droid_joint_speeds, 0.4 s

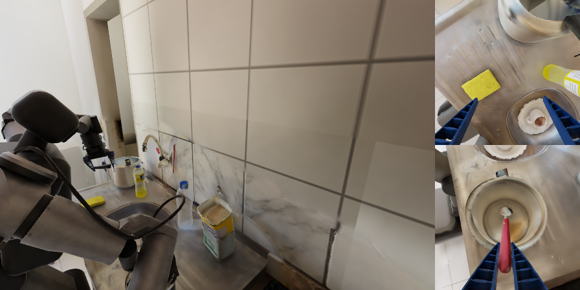R joints -65 -127 101 -101 25 -59 -29, 189 -440 133, 15 50 -85, 96 -28 1, 16. L joints -102 117 -92 -125 100 73 -2, 300 388 210, 20 7 -98, 87 -47 14, 98. Camera 16 -883 698, 66 69 -30, 73 -69 0

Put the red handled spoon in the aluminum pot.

[0.11, 0.06, -0.04, 0.03, -0.04, 0.04, -0.04, 0.60, 0.00, 0.00, 0.00, 0.00, 0.00, 0.00, 0.00, 0.03]
